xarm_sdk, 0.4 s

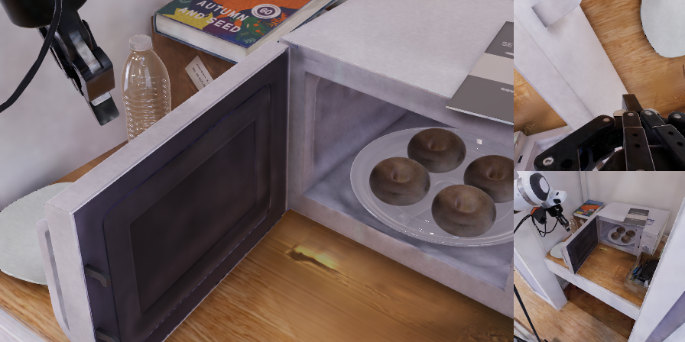R 558 166 261, 25 -13 -96, 39 92 -2, 0. Camera 117 -334 641, 66 48 -57, 59 -81 0
arm.set_servo_cartesian([558.0, 165.7, 261.2, -178.7, 16.4, 157.4])
arm.set_gripper_position(3)

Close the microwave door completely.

arm.set_servo_cartesian([561.0, 124.6, 224.4, -179.9, 17.0, 155.8])
arm.set_gripper_position(0)
